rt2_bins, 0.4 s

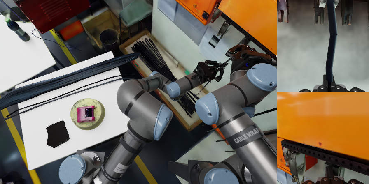R 536 -363 513, 97 -24 -11, -24 -97 0, 0. L 554 -377 313, 50 -86 8, -87 -50 0, 7. Camera 78 6 1071, 36 6 -93, 8 -100 -4

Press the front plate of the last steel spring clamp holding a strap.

0 129 126 128 128 128 128 255 128 128 128 128 128 128 254
